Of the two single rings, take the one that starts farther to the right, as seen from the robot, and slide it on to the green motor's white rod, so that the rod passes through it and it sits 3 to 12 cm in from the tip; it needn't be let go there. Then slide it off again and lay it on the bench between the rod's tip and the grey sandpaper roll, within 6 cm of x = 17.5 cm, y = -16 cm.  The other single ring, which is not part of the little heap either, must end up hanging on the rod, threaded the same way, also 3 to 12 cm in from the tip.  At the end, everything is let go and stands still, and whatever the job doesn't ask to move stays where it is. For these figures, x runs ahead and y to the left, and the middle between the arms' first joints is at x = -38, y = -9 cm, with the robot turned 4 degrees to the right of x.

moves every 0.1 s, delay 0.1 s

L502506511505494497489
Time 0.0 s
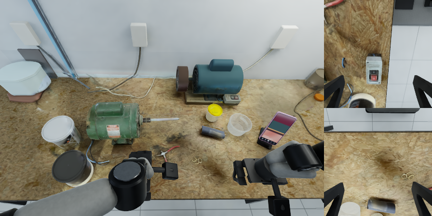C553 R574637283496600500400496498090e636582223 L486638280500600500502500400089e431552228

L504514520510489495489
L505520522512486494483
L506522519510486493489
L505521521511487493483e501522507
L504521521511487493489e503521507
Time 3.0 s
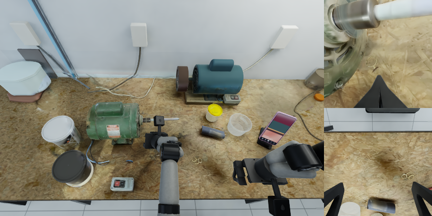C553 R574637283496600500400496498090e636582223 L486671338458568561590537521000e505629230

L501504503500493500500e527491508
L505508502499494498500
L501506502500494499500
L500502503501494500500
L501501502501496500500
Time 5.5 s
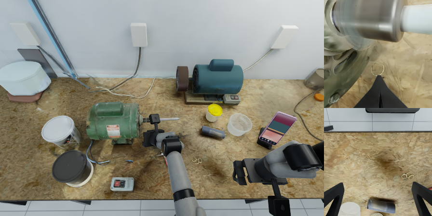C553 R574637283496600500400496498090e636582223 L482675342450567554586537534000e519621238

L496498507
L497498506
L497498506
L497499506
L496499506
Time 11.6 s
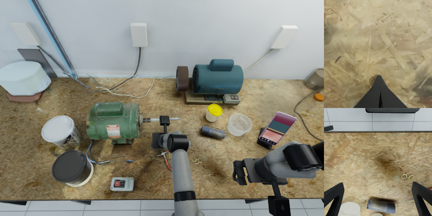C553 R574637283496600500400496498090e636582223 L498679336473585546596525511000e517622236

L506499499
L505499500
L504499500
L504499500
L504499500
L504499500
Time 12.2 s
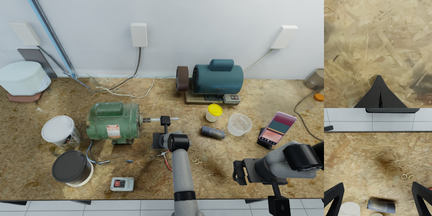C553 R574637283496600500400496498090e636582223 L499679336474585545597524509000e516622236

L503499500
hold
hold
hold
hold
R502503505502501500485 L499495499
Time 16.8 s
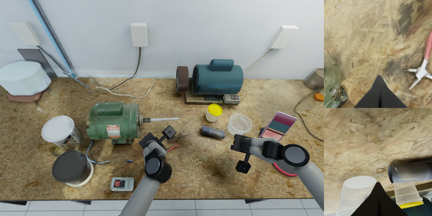C553 R586666328495586550403484519000e620610225 L494667326505584555567538436000e464625222

R498506512503501501500 L493492496499509502500
R498507514503501501500 L489493495499509503500
R497508513503501501500 L490492496500509503500
R497504509 L494493498500505502500
R497503508 L492494497499503502500
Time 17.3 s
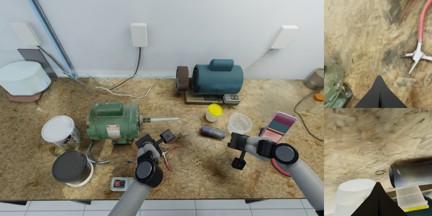C553 R586670333496585553404483520000e617611228 L492665322510585551556538426000e455621219

R498504509502501501500 L491493494498504502500
R499504510503501501500 L487492494498505502500
R497505508 L487492494498504502500
R498505508502500501500 L488493493497504503500
R498504510 L490493492497505502500
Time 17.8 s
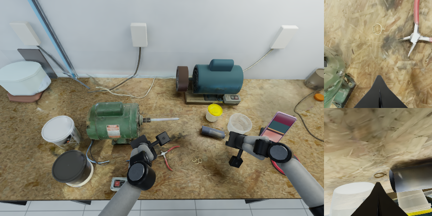C553 R586673337496583555404482521000e615612230 L487663318511588546550535421000e449617218

R498503507 L492494496499503502500
R497500504 L491493497499502502500
R498498503 L491494493497502502500e487486501
R499499502 L489494492497502502500e485484501
L486493494497501502500
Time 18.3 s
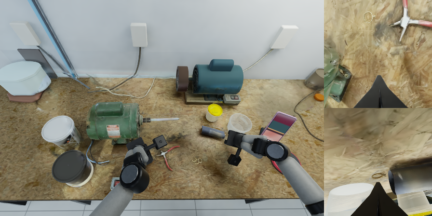C553 R586674339496583556404481520000e613613231 L483663313511591540545531416000e443612217

L487491495497501502500
L487491494497501502500
L489492493497501502500
L490493495498501502500
L491495493497501502500
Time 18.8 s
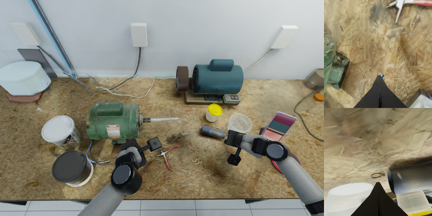C553 R585674339495582557404481520000e613613231 L478660309509594533543526414000e438606216

L489493493497501502500
L488494492497501502500
L487494492497501502500e488482500
L489496490496501502500e488481501
L486493494497501503500
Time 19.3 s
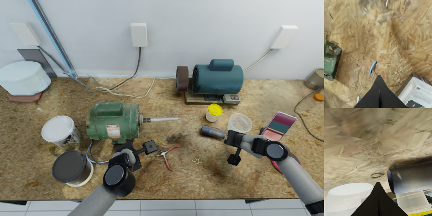C553 R585674339495582557404481520000e613613231 L473659303508596525541520411000e434600215

L487490496498501503500
L490492495498502502500
L493495494498502501500
L492497494498501501500
L494498493497501501500
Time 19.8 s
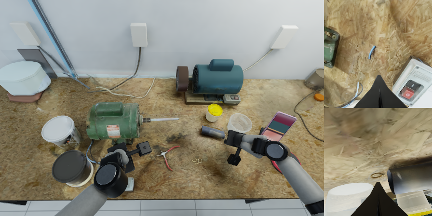C553 R585674339495582557404481520000e613613231 L467656300505598521540517410000e430594215

L495496495498502501500e494485502
L495495496498502501500e494484503
L493494500
L494492503501501502500
L496495501
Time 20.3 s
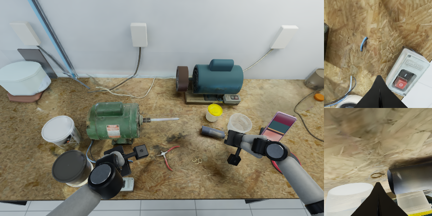C553 R585674339495582557404481520000e613613231 L465656297504599516539513409000e427589214

L497497498500501501500
L498497497499501501500e496487503
L496496499e496485504
L495494502501501501500
L493494504501501502500
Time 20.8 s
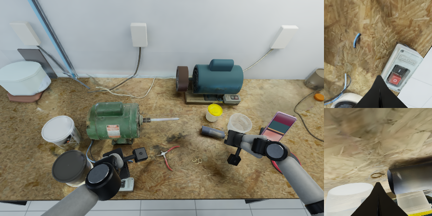C553 R585674339495582557404481520000e613613231 L464656293504599512538509408000e426585215

L496496501
L497497500500502501500
L496496500e497485504
L497497499500501501500e497484504
L494495502501501502500
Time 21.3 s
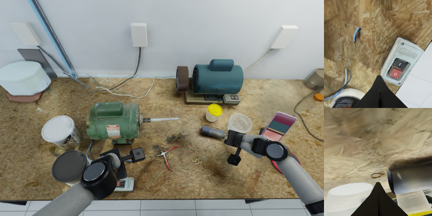C553 R585674339495582557404481520000e613613231 L462655292503599510538508408000e425581215

L495494505
L497496505
L499497505
L499497505
L499497505
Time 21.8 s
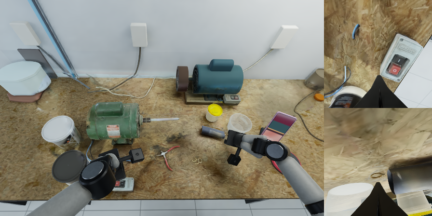C553 R585674339495582557404481520000e613613231 L461655292502600509537508407000e424578216

L499498504
L500499502
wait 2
R500501501
R501502503
R500502504
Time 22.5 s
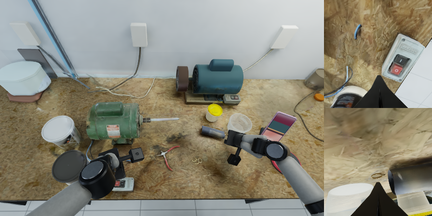C553 R586674339495582556404481520000e613612232 L461655292502599510537509407000e424578216

R500502505
R500502505
R500502504
R500502504
R499502504
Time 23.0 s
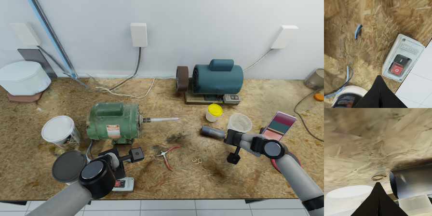C553 R586675341495582556404481520000e612612234 L461654292502599510537509407000e424578216

R500502505
R500502505
R500502505
R500502504
R499503503
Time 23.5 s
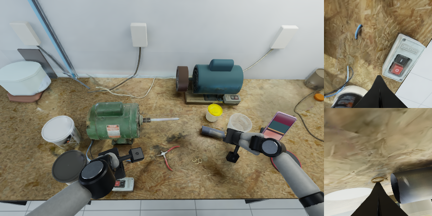C553 R586677343495582556404481520000e611612236 L461654292502599510537509407000e424578216

R500503503
R499502502
R500501501
R500501501
R500502501
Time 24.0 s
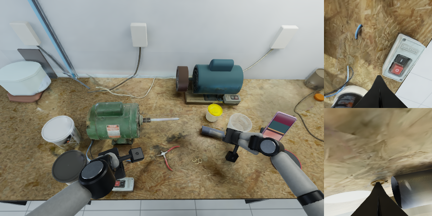C553 R586678344495582557404481520000e610612237 L461654292502599510537509407000e424578216

R499502500
R499503500
R500504499
R500504499
R500505498
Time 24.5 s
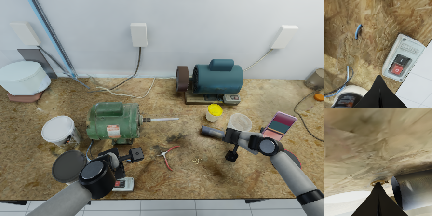C553 R586678345495582557404480520000e609612237 L461654292502599510537509407000e424578216

R500500500
R500500500
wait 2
R500502499
R500502499
R500502499
R500502499
R500502499
R500502498
R500502499
hold
R501501495
R501501491
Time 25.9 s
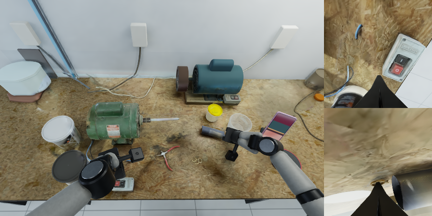C553 R586678345495582557404480520000e609612237 L461654292502599510537509407000e424578216

R501502487
R505502487
R506503488
R507503489
R507502490
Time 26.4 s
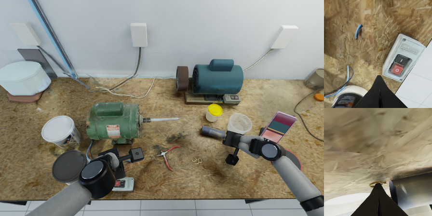C553 R585678340494582557404479519000e612613233 L461654292502599510537509407000e424578216

R507502490500502499500
R506502491
R505503494
R505502495
R506501494
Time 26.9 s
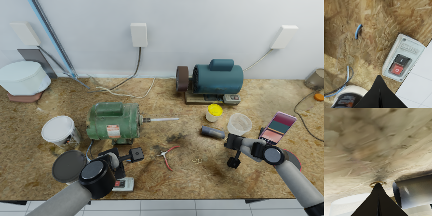C553 R586678337494582558404480520000e613613230 L461654292502599510537509407000e424578216

R506502493
R506502493
R505498495500499498500
R504495497499496498500
R504492499498490495500
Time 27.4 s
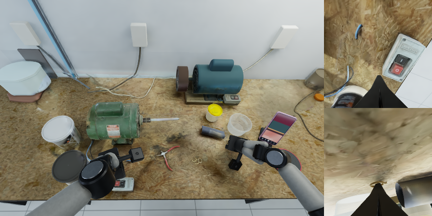C553 R588678335495582557404481519000e615612229 L461654292502599510537509407000e424578216

R501489501498485494500
R502490505499484493518
R504492506499483493518
R502494504498483493532
R503493504499484493520
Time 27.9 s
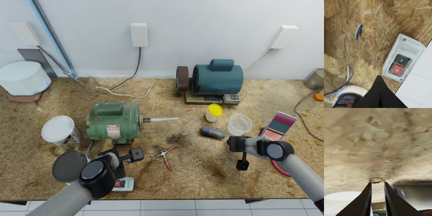C553 R587677334489586550401491493022e618605235 L461654292502599510537509407000e424578216

R502492505499485493510
R503494504499486494500e503471520
R502494505500492497500e503477514
R505490508
R504492507
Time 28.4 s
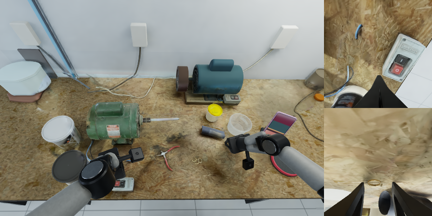C553 R586677334487589544404500471036e618596242 L461654292502599510537509407000e424578216

R501497502
R501497502
R501497501
R500498501
hold
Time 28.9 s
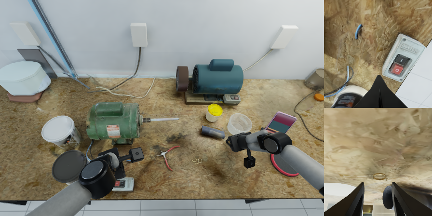C553 R588676334487588545404500472036e619595242 L461654292502599510537509407000e424578216

hold
hold
R498501501500497500500
R498503501500494500500
R500505501500493499500
R497504500500493500500e498485511
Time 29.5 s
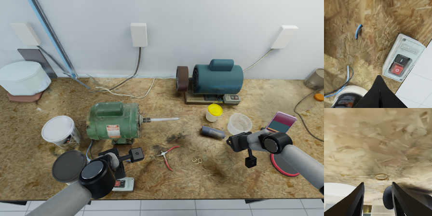C553 R588676335484588544406500467036e618595243 L461654292502599510537509407000e424578216

R497504501501495499500e498482511
R501500504501497499500
R500500500500500500500
R500500500500500500500
hold
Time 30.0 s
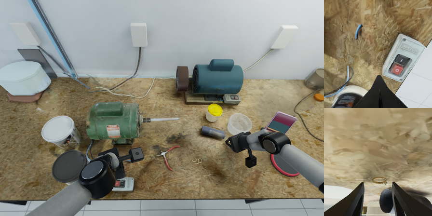C553 R587677335481588543407498463036e618593245 L461654292502599510537509407000e424578216

R502501501
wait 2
R502500498
R503500497
R502500496
R501500495e505484503
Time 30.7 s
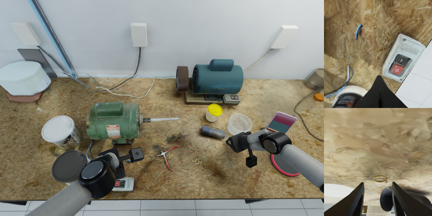C553 R588677335481588544407499462036e618593244 L461654292502599510537509407000e424578216

R500502494e504482505
R508499498
R510497503
R504501500
R501501500
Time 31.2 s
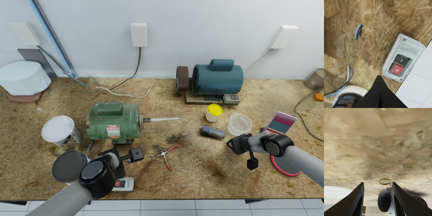C553 R588677332481588543408499461037e620588245 L461654292502599510537509407000e424578216

hold
R500500499
R498500498
R497500496
R497501495e501489503
R499502495e500487504
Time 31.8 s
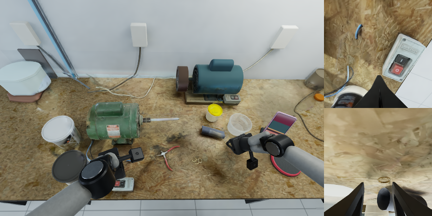C553 R586677331481588544408499462037e620587245 L461654292502599510537509407000e424578216

R503499499
R503497502
hold
hold
Re499495502
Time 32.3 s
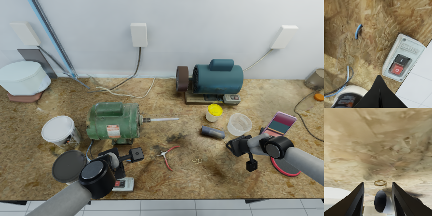C553 R586677330481588544407499462037e620585245 L461654292502599510537509407000e424578216

Re499495502
R503499502
R504498504
hold
hold
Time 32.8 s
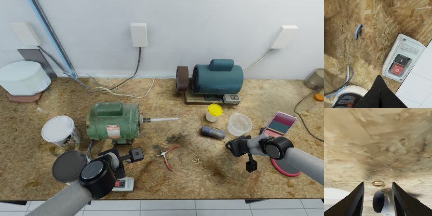C553 R586677330481588544407499462037e620584246 L461654292502599510537509407000e424578216

hold
hold
hold
hold
R499500501
R498500503
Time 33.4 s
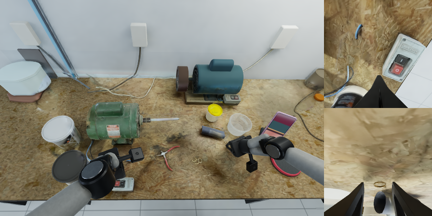C553 R587677330482588544407500462037e620583246 L461654292502599510537509407000e424578216

R497500505
R496500505
R496500504e494495508
R497499505500500499500e493493509
R495497506
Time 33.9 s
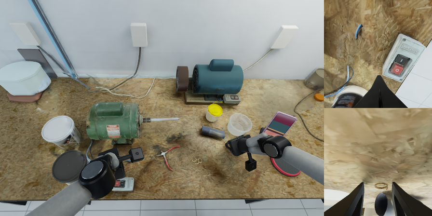C553 R586678331483588544407501462037e619583248 L461654292502599510537509407000e424578216

R494498506
R496501504
R498503503
R498503502
R498502500e495495506
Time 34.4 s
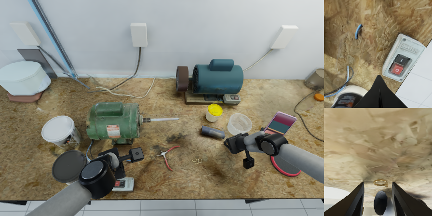C553 R585678334484588544407501463037e617583250 L461654292502599510537509407000e424578216

R498502500e495494506
R500500500500500500500
R500500500
hold
hold
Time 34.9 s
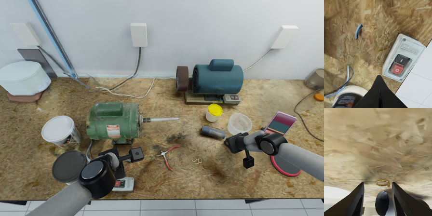C553 R585678334484588545407502463037e615581251 L461654292502599510537509407000e424578216

hold
R499502499
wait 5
R498500498
R497500497
R496499498
R496500498
R497501497
R498501498
R499501498
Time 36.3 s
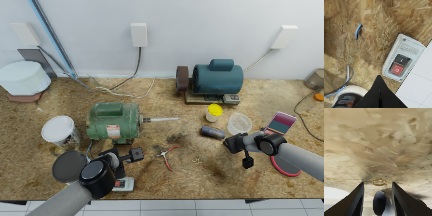C553 R584678334484588545407501463037e615581251 L461654292502599510537509407000e424578216

hold
hold
R499501499
R499501499
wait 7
R499502499
R499501499500500500494
R500501499500500500494
R501501500500500499488
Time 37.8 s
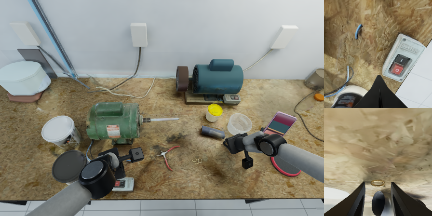C553 R584678334483588545407501463032e616581251 L461654292502599510537509407000e424578216

R502501500500500499488
R503501500500500499488
R502501500500500499489
R502500501500500499490
R503501500500500499494
